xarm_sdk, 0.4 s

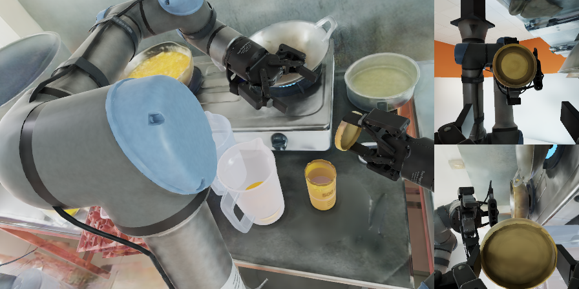R 394 0 286, 55 83 -8, -6 -5 -100, 75. L 439 82 344, -49 -81 -32, 85 -52 0, 88. Camera -2 0 778, 55 39 -74, 23 -92 -31
right.set_servo_cartesian([394.5, 0.1, 285.6, -94.5, 1.2, -33.4])
right.set_gripper_position(727)
left.set_servo_cartesian([439.3, 81.8, 344.0, 179.5, 71.0, 58.1])
left.set_gripper_position(850)

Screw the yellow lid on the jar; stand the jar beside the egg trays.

right.set_servo_cartesian([405.7, 28.9, 323.8, -73.3, 0.1, -32.0])
right.set_gripper_position(584)
left.set_servo_cartesian([434.5, 74.6, 340.1, 179.5, 72.9, 58.1])
